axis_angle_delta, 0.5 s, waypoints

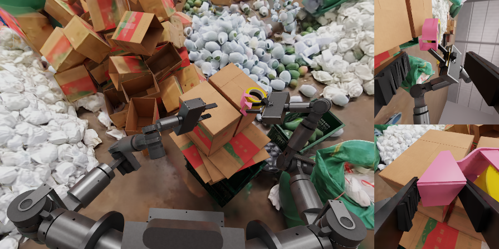R 586 -285 1133, 30 79 -54, 92 -39 -6, 40. L 495 -85 1229, 53 -77 -35, 21 -29 93, 60. Camera -32 -8 2031, 49 2 -87, 6 -100 1

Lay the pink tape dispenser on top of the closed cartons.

right position: 2.9 11.3 -1.2; rotation: -0.39 -0.04 -0.92 10.0; gripper: 0.0
left position: 0.0 0.0 0.0; rotation: -0.21 -0.98 -0.05 0.1; gripper: 6.0
